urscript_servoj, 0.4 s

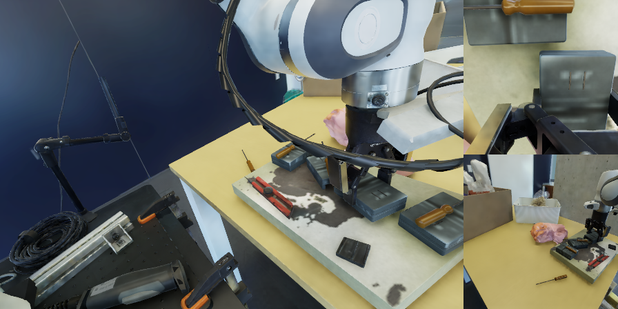R joints -24 38 6 -104 -7 140 -88, 610 -205 74, -2 -2 -100, -96 28 1, 66. Camera 294 -361 377, 39 78 -49, 81 -55 -22
servoj([-0.4166, 0.6658, 0.1015, -1.8092, -0.1238, 2.4468, -1.5304])
rq_move(61)

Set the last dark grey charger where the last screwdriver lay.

servoj([-0.4282, 0.7110, 0.1112, -1.7672, -0.1175, 2.4624, -1.5591])
rq_move(178)
